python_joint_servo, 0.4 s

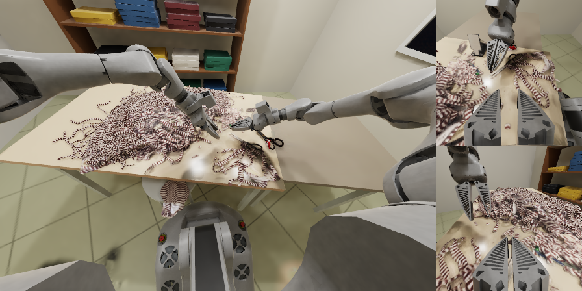R joints 46 -56 -150 -69 84 31 50, 570 -201 83, 27 80 -54, 94 -33 -2, 9. L joints -32 38 91 -98 -51 40 -41, 505 -89 117, 0 -59 -81, -100 1 0, 47. Base. Head -10 51. Camera 47 13 592, 61 -16 -78, -15 -98 9
right.servo_j([0.797, -0.978, -2.614, -1.201, 1.473, 0.548, 0.875])
right.gripper.move(0.009)
left.servo_j([-0.553, 0.657, 1.590, -1.705, -0.884, 0.703, -0.708])
left.gripper.move(0.047)
base.move(0.000, 0.000, 0.000)
head.move(-0.180, 0.898)

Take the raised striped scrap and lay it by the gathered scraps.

right.servo_j([0.729, -1.039, -2.655, -1.096, 1.592, 0.500, 0.747])
right.gripper.move(0.006)
left.gripper.move(0.048)
base.move(0.000, 0.000, -0.001)
head.move(-0.180, 0.897)
